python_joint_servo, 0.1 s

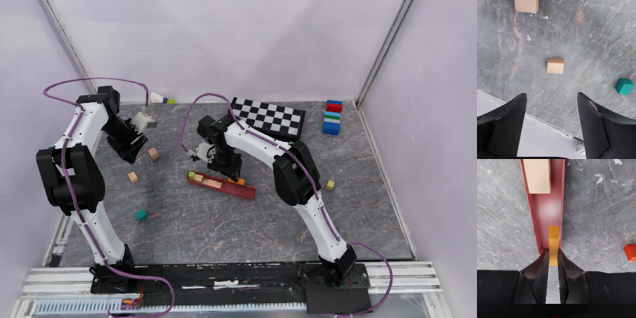R joints 44 134 119 -75 -1 -26, 313 -13 71, -1 4 -100, 94 -33 -2, 10. L joints 6 110 96 -68 11 56, 376 341 129, 16 -19 -97, -77 -64 -1, 59. Camera -189 -17 906, 57 -1 -82, -2 -100 0
right.servo_j([0.776, 2.331, 2.083, -1.303, -0.023, -0.456])
right.gripper.move(0.010)
left.servo_j([0.102, 1.913, 1.674, -1.183, 0.194, 0.971])
left.gripper.move(0.059)

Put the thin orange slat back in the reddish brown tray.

right.servo_j([0.796, 2.365, 2.143, -1.335, 0.001, -0.431])
right.gripper.move(0.000)
